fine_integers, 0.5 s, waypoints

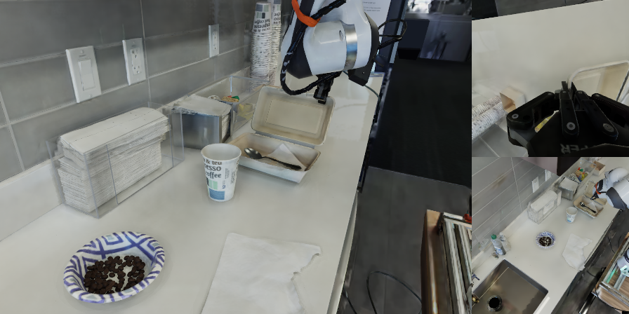R 410 -447 168, 11 -56 -82, 3 83 -56, 7. Camera 237 459 435, 39 -80 -46, -89 -45 2
41040,-44729,16789,-71,28931,-8825,702

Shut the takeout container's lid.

41488,-40670,18591,-330,27134,-13596,0
